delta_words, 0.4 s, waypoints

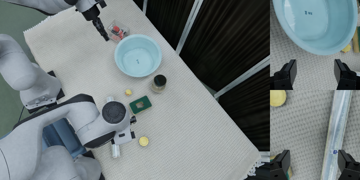R -57 887 102, 0 100 0, -96 0 -27, 62. L -142 840 540, 42 80 -42, 27 -55 -79, 50. Camera 1039, 1 96 29, 100 -1 0

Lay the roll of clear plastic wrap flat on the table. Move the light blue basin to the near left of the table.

R left 45 down 60 away 15 cw 5 close 1 L right 15 down 39 away 15 tipnear 13 ccw 25 tipright 1 close 1
